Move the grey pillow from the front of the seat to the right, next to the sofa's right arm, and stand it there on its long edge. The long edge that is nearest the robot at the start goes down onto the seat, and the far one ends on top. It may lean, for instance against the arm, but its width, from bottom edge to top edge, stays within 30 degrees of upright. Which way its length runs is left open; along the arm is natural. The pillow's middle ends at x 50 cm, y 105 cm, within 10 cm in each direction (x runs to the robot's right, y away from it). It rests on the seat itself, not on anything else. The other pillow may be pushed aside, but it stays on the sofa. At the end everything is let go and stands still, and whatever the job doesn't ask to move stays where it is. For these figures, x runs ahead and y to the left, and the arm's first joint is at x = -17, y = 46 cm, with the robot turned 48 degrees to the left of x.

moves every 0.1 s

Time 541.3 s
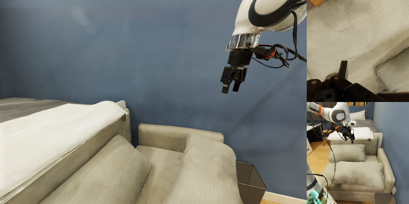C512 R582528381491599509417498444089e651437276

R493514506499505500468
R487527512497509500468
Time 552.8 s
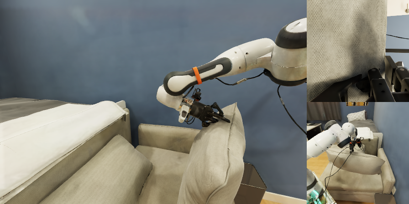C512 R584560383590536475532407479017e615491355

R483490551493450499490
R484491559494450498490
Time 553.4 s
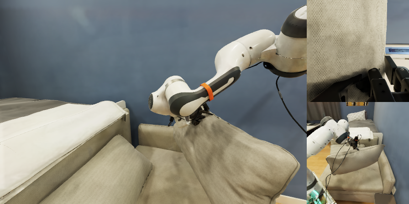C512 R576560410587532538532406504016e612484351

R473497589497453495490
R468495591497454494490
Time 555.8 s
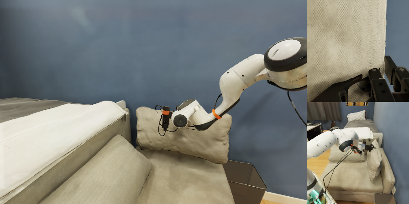C512 R546580481514522597506402521016e617500359

R499496500
R500497499
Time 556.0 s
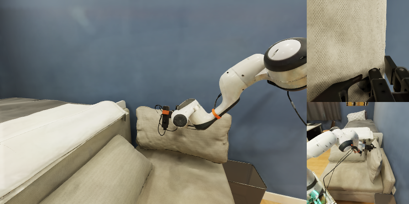C512 R546580481514521597506402521016e617500359

R500499498
R501499498
R501499498
R502510501
R503521504
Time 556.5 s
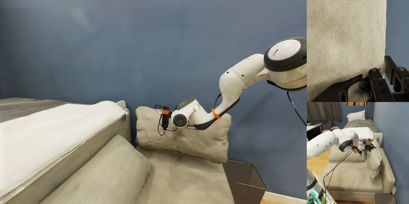C512 R545580481514521597506402521016e617500359

R504531507
R505539511
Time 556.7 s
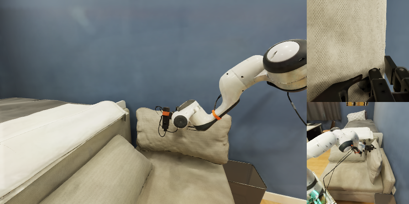C512 R546584481514522597505403522016e617502360

R504540513
R502539513
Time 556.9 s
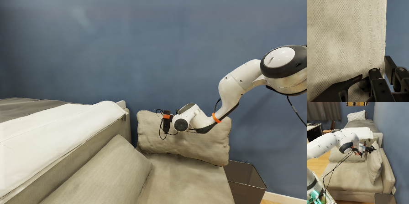C512 R547589483514523596505403522016e616506360

R500527511
R498516508
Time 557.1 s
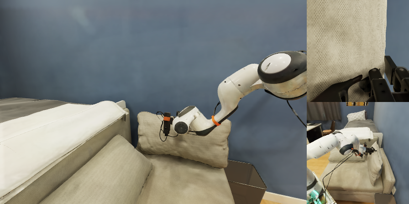C512 R548593484514523596505403522016e615510360

R496509505
R497506503
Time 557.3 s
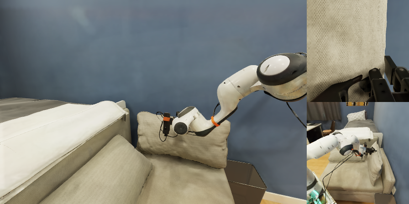C512 R547593484514522596506403522016e615511360

R498506502
R500506502
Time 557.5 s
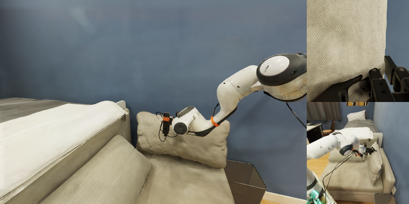C512 R547593484514522597506402521015e614511360

R501506502
R501505502
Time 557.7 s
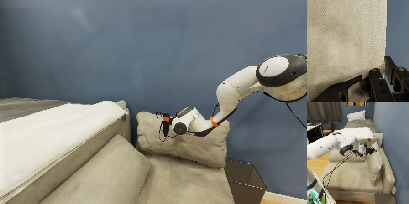C512 R547593485514522597506402521015e614512360

R501505501
R501505500
